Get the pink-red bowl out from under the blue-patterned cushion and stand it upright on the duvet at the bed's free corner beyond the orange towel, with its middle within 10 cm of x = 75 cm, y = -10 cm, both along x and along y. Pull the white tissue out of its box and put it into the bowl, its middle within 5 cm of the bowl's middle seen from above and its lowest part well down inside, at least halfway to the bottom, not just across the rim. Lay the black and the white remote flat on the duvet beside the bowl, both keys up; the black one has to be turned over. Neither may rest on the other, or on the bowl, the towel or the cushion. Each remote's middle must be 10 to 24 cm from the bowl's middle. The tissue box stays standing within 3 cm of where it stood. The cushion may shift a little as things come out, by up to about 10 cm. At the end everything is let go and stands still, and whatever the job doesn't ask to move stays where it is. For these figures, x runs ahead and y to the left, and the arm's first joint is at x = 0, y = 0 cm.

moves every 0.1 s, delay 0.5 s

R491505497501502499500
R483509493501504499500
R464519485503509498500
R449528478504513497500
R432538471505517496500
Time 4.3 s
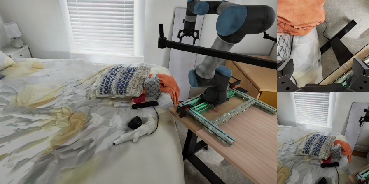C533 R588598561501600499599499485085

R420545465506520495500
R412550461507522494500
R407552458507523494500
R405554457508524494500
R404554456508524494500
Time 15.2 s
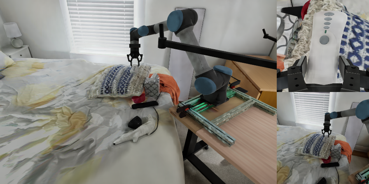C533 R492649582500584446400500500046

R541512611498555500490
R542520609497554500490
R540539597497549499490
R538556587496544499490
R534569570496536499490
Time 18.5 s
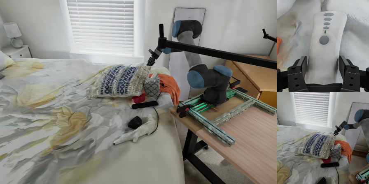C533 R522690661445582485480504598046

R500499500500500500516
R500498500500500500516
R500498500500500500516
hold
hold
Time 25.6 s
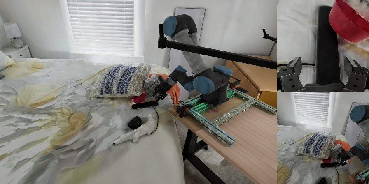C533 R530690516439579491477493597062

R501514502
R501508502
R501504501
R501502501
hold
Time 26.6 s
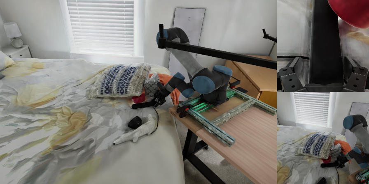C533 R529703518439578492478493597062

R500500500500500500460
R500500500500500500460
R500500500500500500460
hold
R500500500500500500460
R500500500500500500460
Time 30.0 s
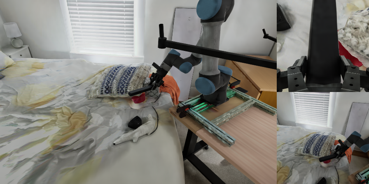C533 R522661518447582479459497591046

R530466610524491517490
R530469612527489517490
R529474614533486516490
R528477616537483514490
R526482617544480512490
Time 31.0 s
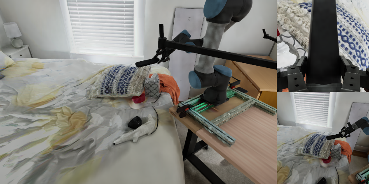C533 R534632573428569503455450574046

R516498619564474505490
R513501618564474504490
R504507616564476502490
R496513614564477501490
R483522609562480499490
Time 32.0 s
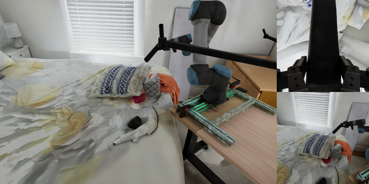C533 R543629645411536528455423454046

R458534565542491496490
R465528552534493497490
R475519533523495498490
R484512519514497499490
R490507509507499499490
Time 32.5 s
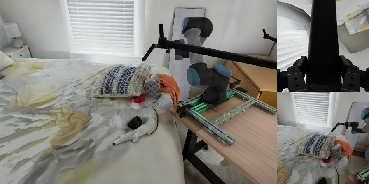C533 R532641678407520531465471411046

R494503504503499500490
R496502501
R497501500
R497501499
R498500499
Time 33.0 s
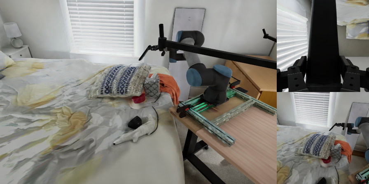C533 R525647690406514530469498405046

hold
hold
hold
hold
hold
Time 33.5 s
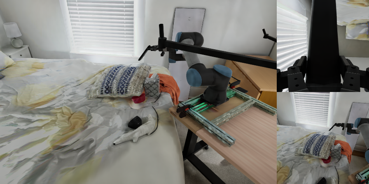C533 R524648691406514530470500405046

R501508500
R502516500
R509523498500500498490
R516528496500500496490
R525530493499500494490
R532531491498501493490
R539534489497501491490
R544538488497501489490
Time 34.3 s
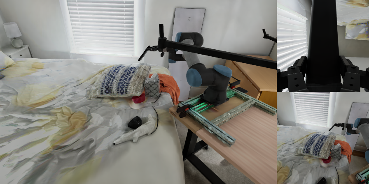C533 R523650691405514530470499405046

R546545487496500488490
R547550487496500487490
R544555487496500486490
R541558488496500486490
R535558490496500487490
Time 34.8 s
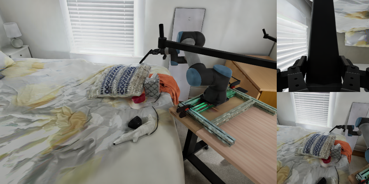C533 R530659688407520529470500405046

R529556492496500487490
R523549494497500489490
R518543495497500490490
R514537497498500492490
R511533497498501493490
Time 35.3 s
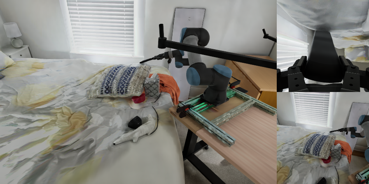C533 R543674684410533528470500405046

R508524498498501495490
R506517499499501497490
R504511499
R503508499
R503506500499500499524
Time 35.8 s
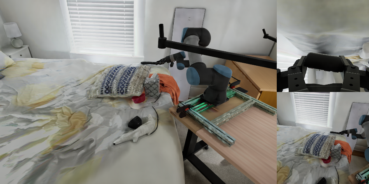C533 R549688683414544527470500405046

R503505500499500499524
R503504500499500499524
R502503500500500500524
R501501500500500500523
R500500500500500500508
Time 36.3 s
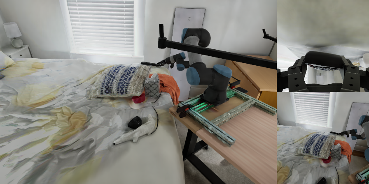C533 R550692682416546527470500405046

hold
hold
hold
hold
hold
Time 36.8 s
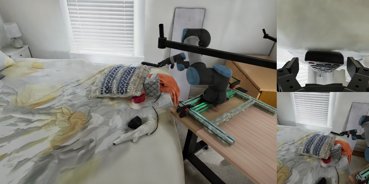C533 R550693682416547527470500405069

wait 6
R503489499
R507480498
R507460492497501492500
R507444487495502484500
R503430475490504472500
R497421464486506463500
R491426443483511462460
R488433425481515463460
R485444409481520467460
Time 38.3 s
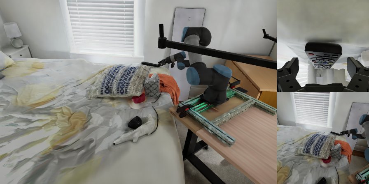C533 R551688682417549526470500405070

R484452399481523471490
R483458393482526473468
R482461391482527474482
R482464389483527475495
R482466388483527476500
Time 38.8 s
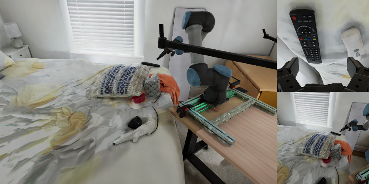C533 R549667670440577523461497408064

R481469388484527479500
R480472388486527481500
R478477388488526485500
R477482389490526488500
R476487390492525491500
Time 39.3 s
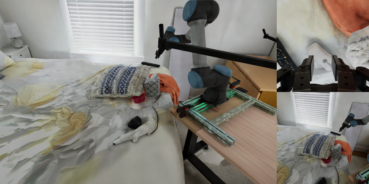C533 R543654639471594517437495422027

R475491390493525494500
R475494391495524496500
R474496391496524497500
R474497391496524498500
R474497391496524498500
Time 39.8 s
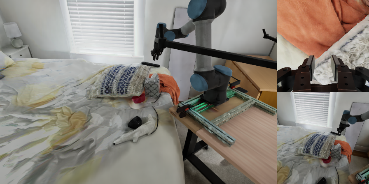C533 R536645605492599508418498443026

R474497391496524499500
R475498392496524499500
R477508401497522501500
R480519411497521504500
R485542430497518511500
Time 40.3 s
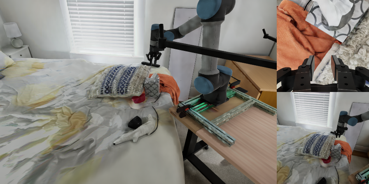C533 R527643569498600504405499469026

R489562447498515517500
R494576463498513521500
R497585474499511523500
R499576482499508521500
R501564487499506517500
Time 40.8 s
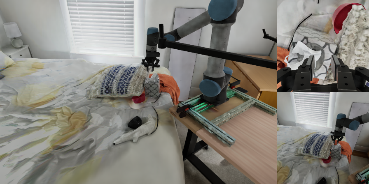C533 R520644542497600501401498490026

R502544491499504512500
R502528495499503507500
R502516497500502504500
R502509499
R502505500
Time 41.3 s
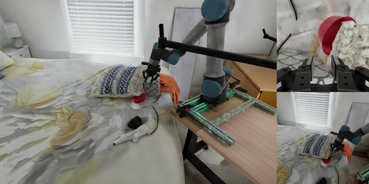C533 R517667530475597502403475504026

R502504500
R501503500
hold
hold
hold
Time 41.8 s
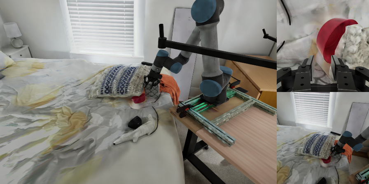C533 R518673529469595502405469506026

hold
hold
R496509499
R492518498
R487531496
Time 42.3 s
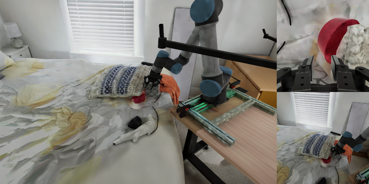C533 R518674529469595502405469506026

R483540495500501500500
R483542495
R484541497
R488536497500500498500
R492531496500500495500
R499523493500500490488
R504516491499500486488
R508511489499499483488
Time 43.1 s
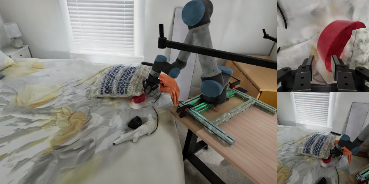C533 R515683528469595502405469507026

R511508488499499482490
R508504490500499486500
R505501493500499491500
R502499496500500495500
R500499498
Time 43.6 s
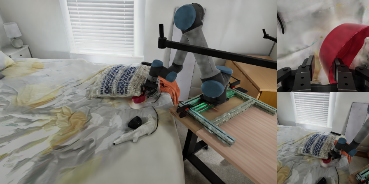C533 R513692526476597501403476508021

R499498499
R499498500
R499498500
R499498500
hold
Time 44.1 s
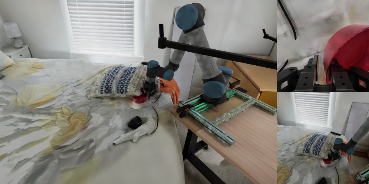C533 R516694524490599500401490508014

hold
hold
hold
hold
R500501500500500500486
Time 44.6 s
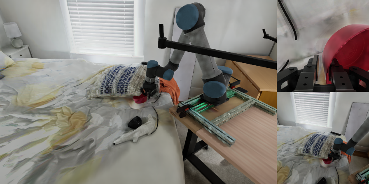C533 R516694523490600500401490508014

R500501500500500500486
R500501500500500500486
hold
hold
hold
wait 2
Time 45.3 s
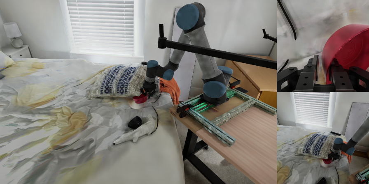C533 R516694524490599500401490508009

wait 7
R507500493
R513500487
R523500477
R532499468
R540497459
R547495452
R549489452501500500496
R547482454502500501496
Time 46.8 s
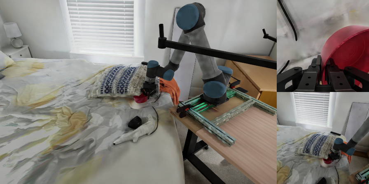C533 R517694523489599501401489508004

R539465467507500504496
R530451478510500506496
R522431491515500509496
R517417499519500511496
R513412504521500511496
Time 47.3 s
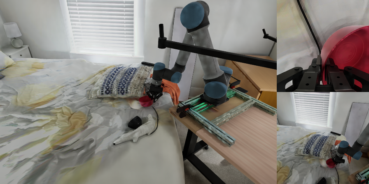C533 R528693511490599501401490508004

R512411506521500511496
R510424506518500510496
R508437505515500508496
R506458503510500505496
R505474502506500503496
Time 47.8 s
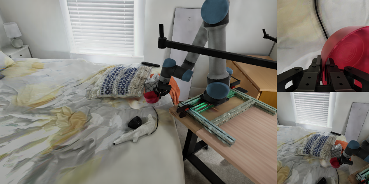C533 R537674505482597514402481505004

R503486501503500502496
R502493500
R502497500
R502498500
R501499500
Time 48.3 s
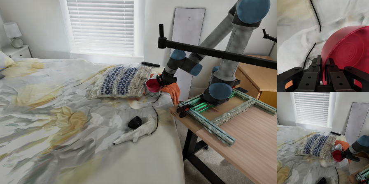C533 R539656507475592529404473502004

R501500500
hold
hold
hold
hold
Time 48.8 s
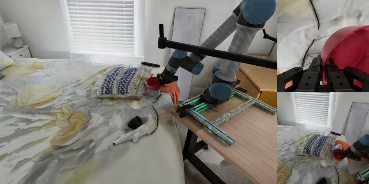C533 R539653507473591531404472501004

hold
R505496508499498500496
R510491516498496499496
R521482533496492499496
R531473547494489499496
R541465563493485498496
R548459574491482499496
R549460584491481499496
R548462591492481499496
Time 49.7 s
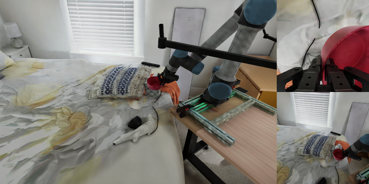C533 R541652508473592530404472500004

R541471599493482500496
R535480605495483500496
R526493611496485501497
R519504614498487501497
R513512616499488501496
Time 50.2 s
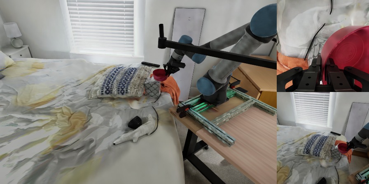C533 R554642531472595516405474485004

R509517617500489501496
R507520618500489501496
R506522618500490500496
R505524618500490500496
R504526618500490500496
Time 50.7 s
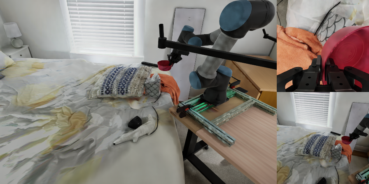C533 R562638559470595508408473472004

R502530616501490501496
R500534614501490502496
R497541610502491502496
R495546606503492503496
R491552602503493503496
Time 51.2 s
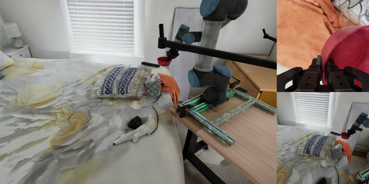C533 R564645597470595503412473461004

R489557599504493504496
R487559595504494504496
R487561591504494504496
R488561576503495503496
R490562562503496503496
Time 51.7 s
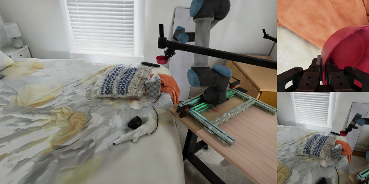C533 R564655627468595502416473453004

R493560541502498502496
R496557526
R498548514
R499539508
R500526504
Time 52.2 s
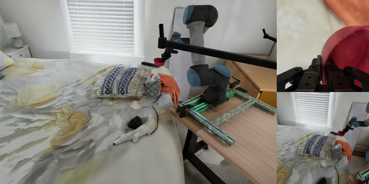C533 R561673655465593503420472447004

R500516503
R500508502
R500504502
R500502502500500500518
R499501502500500500518
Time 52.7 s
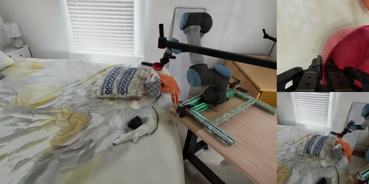C533 R559688662463593504421471445004

R499500502500500500518
R499500501500500500518
R500500500500500500510
hold
hold
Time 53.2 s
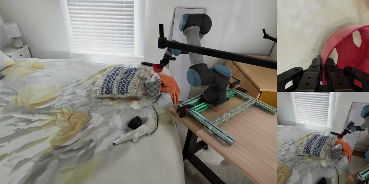C533 R559692663463593504421471445004

hold
hold
hold
hold
hold
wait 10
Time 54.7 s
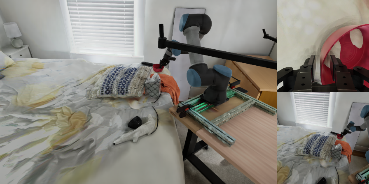C533 R559692663463593504421471445022

hold
R503489500
R507480500
R509466492500500499500
R509455485499501497500
R502446466498503492540
R495440450498505488540
R487435435497506484540
R482431424497507482540
R478429417496507480528
R477429412496508480514
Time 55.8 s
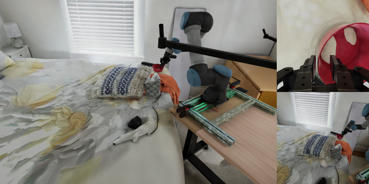C533 R561684661464593504421472445022

R476433407495507482500
R475438404495506484500
R475447400494504488500
R474456397494502491500
R474467394493501496500
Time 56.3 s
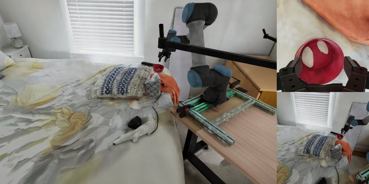C533 R556662640482598503414485452062

R474476392493499500500
R474483391492498503500
R474487390492498505500
R474490395492497505500
R475491399492497505500
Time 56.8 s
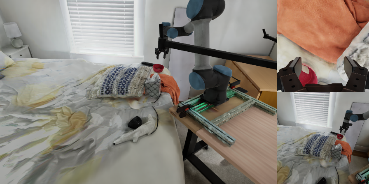C533 R549646614494600498410494457062

R480493415494498505500
R484495431495498504500
R489497453496499503500
R493499471
R496500484
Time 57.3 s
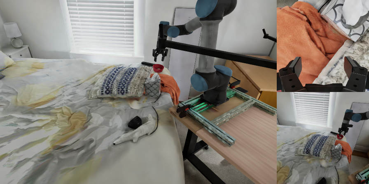C533 R540640579491599490411487456062

R498501491
R499501495
R500501497
hold
hold
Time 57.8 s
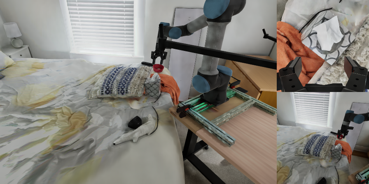C533 R536638564488598486412482455062

hold
hold
hold
R499510500
R498520499
